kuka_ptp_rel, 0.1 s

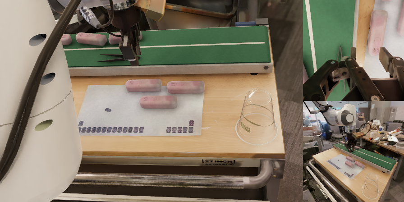R joints -5 21 11 -116 -7 136 -82, 592 58 89, 0 1 -100, -100 -6 0, 41. Camera -120 -195 697, 66 22 -72, 15 -98 -16

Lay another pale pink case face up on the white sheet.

PTP_REL {A1 0.65, A2 1.72, A3 0.00, A4 3.06, A5 -0.36, A6 -1.24, A7 -0.10}
GRIP(45.7)
